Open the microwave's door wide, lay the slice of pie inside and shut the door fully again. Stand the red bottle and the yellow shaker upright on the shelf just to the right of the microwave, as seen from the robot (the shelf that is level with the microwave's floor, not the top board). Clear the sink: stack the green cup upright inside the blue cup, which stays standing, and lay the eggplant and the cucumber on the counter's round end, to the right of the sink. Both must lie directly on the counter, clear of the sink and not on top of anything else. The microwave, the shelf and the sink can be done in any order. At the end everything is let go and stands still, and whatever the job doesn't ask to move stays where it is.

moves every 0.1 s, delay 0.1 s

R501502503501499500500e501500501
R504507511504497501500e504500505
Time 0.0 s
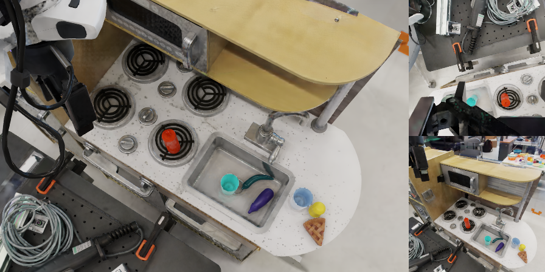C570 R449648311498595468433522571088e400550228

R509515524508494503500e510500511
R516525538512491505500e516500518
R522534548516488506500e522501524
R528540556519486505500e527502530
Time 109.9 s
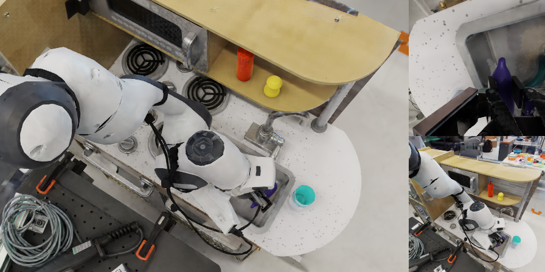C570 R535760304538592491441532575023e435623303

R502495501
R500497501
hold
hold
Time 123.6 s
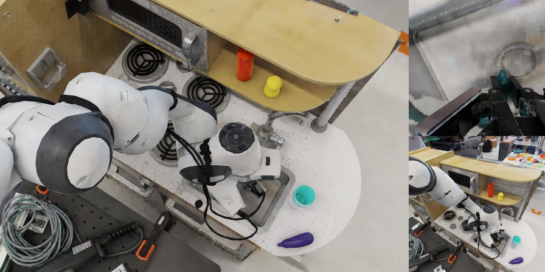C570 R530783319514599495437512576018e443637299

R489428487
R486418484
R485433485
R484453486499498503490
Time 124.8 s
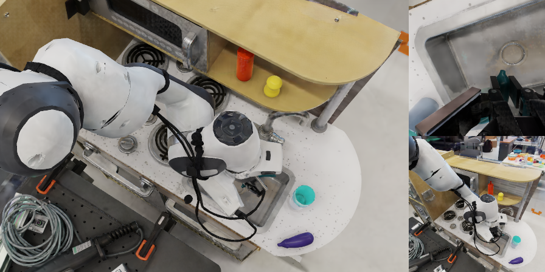C570 R526760314514599495436513576018e438616300

hold
R501503500
R501504500
R502504500
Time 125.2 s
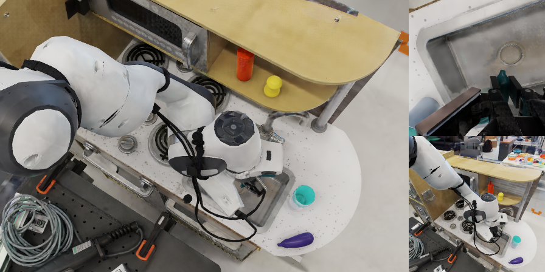C570 R526759314513599495436512576018e438614299

R502503501
R502503501
R502503501
R502503501
R502503501
R510488498500492499490
R519472496500484499490
R526457493500478499490
R530446492501475500490
R528441490501474501490
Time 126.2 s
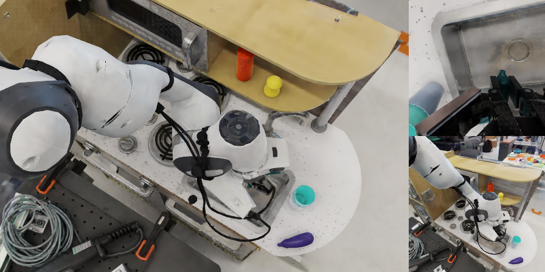C570 R533753313516599496423515562018e440611297

R524440488501474503490
R524445486501474503490
R525450485501473503490
R528460484501474503490
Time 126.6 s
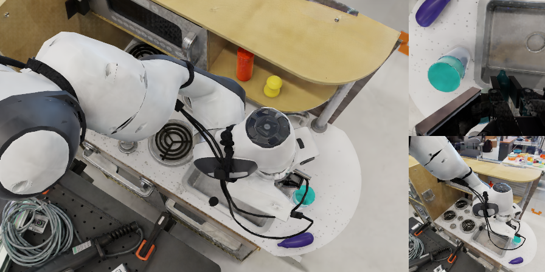C570 R542739311516599499411515542018e444603292

R532468483501474503490
R525478489502481502490
R530487491502482502490
R534492491502481502490
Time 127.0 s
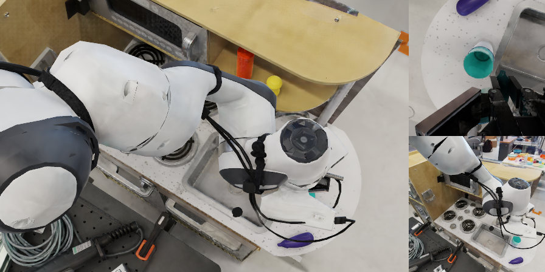C570 R552731304514599503403514519018e451598285

R534495493501482501490
R541497490501482501490
R545501489501481500490
R544504489501482500490
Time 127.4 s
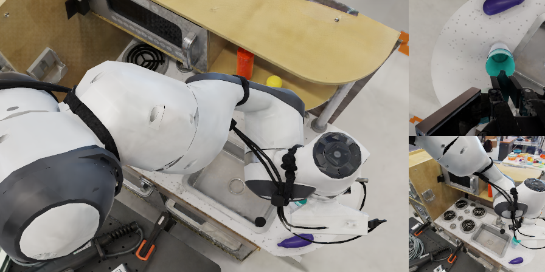C570 R562729301512599506401512500018e458600279

R547509488500482500490
R548512488500481500490
R547513490500482500490
R539525493500486500490
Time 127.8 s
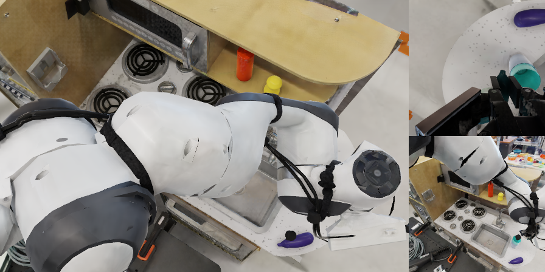C570 R572730297511599508402512484018e465606274

R532537495500489500490
R525546498500491500490
R518552500500494500490
R513554502500496499490
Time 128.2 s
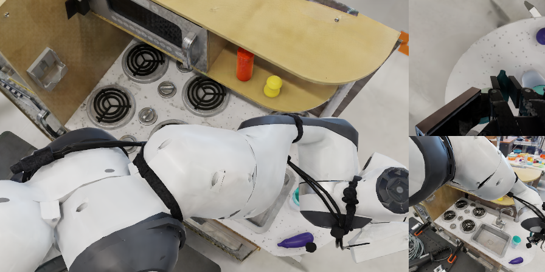C570 R580739294509599509404511474018e472617270

R511547502
R510541503
R511534503
R512526503
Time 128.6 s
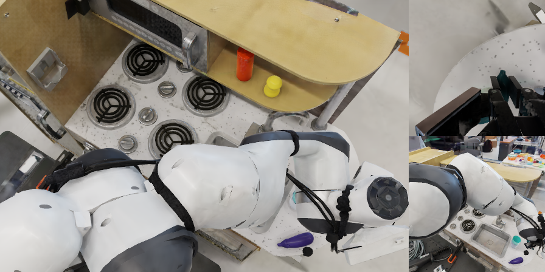C570 R580754294508599509405510471018e474630268

R512522502
R511518502502501498490
R510515501502502498490
R509513501501502498490
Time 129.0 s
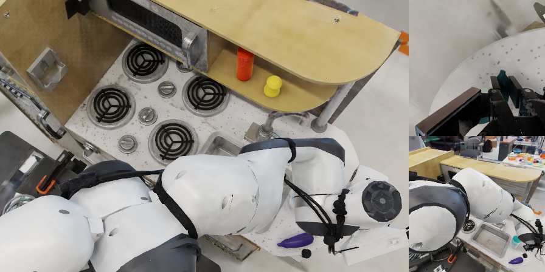C570 R581760294508599509405510469018e475637267

R508512501501502498490
R507510501501502498490
R506509501501503499490
R506509501501503499490
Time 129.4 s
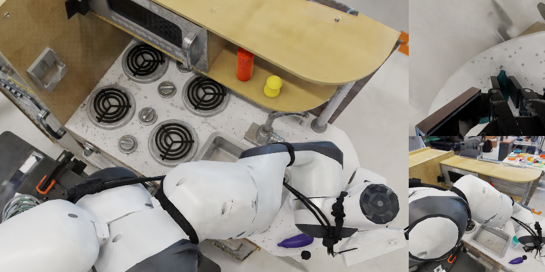C570 R581764294508599509406511469018e475641266

R506508501501503499490
R506507500501503499490
R505505500501503499490
R505503500501503499490
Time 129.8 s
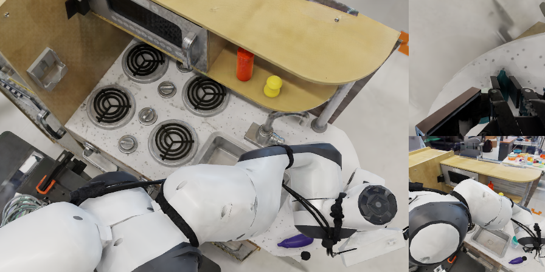C570 R581765295509599510406511469018e475643265

R505502500501503499490
R505501500501503499490
R504501500500503499517
R504501500500503499517
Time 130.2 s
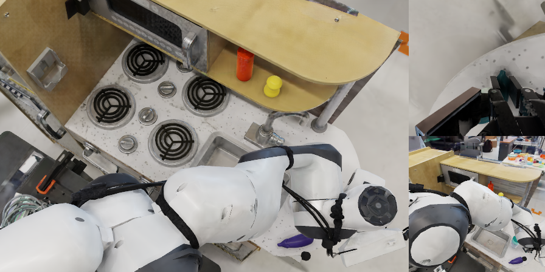C570 R582766295509599510405512469018e476644264

R503501500500502499517
R502501500500501499510
hold
hold
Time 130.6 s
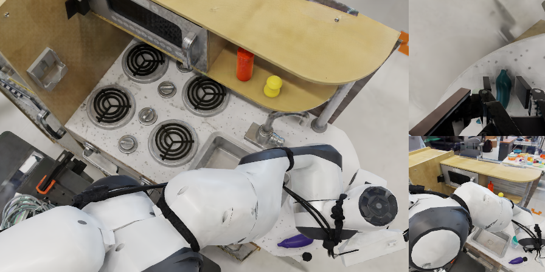C570 R583766295509599510405512471035e476644264

hold
hold
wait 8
R498486498
R496472497
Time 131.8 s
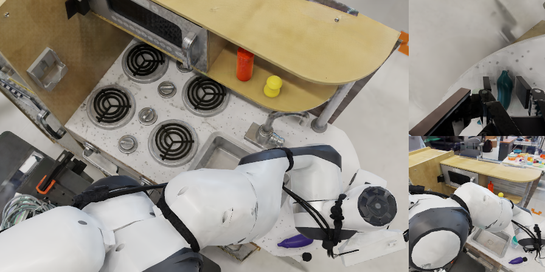C570 R583766295510599510405513472035e476643264

R493455495
R489440494
R478427495
R467420495500499503500
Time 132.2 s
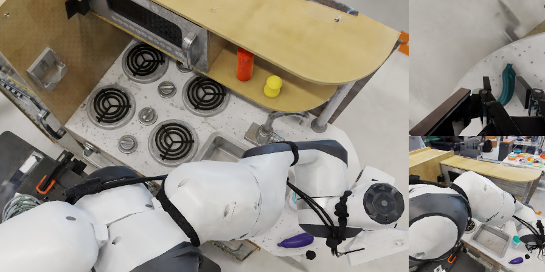C570 R585754295513599510405515473035e475633266

R453433498499499503508
R442449502500499503508
R436463504500499503507
R445477500
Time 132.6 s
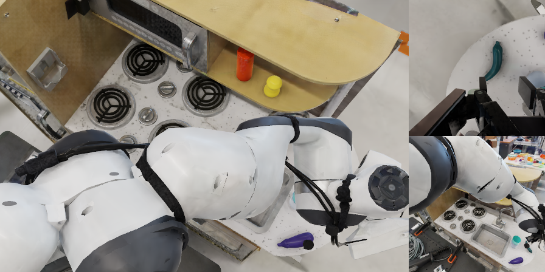C570 R576738298512599510405514472044e470614271

R446484501500499502507
R448487502500499501507
R446488505501499501506
R454488505
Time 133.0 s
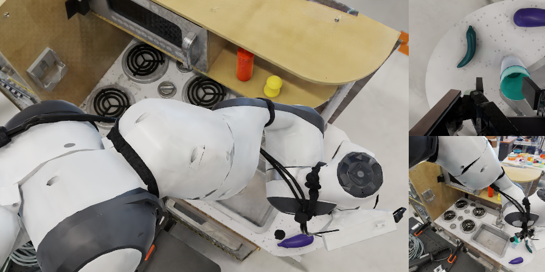C570 R563737300510599508405512472051e464604275

R453488507502500501508
R452487509502500501508
R449487510502500500506
R457487508
